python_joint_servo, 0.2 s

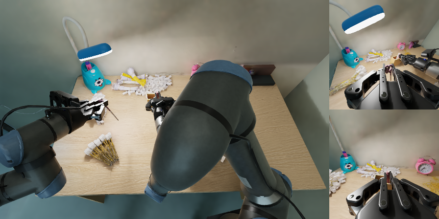R joints -42 -129 -134 60 43 17, 591 -136 135, 96 -2 -27, -2 -100 -2, 12. L joints -78 -91 -141 12 46 22, 515 87 247, 68 -57 -46, -60 -79 11, 22. Camera 104 -62 775, 53 -12 -84, -20 -98 1
right.servo_j([-0.733, -2.257, -2.339, 1.048, 0.758, 0.303])
right.gripper.move(0.012)
left.servo_j([-1.370, -1.592, -2.457, 0.214, 0.802, 0.393])
left.gripper.move(0.022)

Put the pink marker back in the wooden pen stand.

right.servo_j([-0.732, -2.261, -2.337, 1.050, 0.757, 0.303])
right.gripper.move(0.034)
left.gripper.move(0.000)
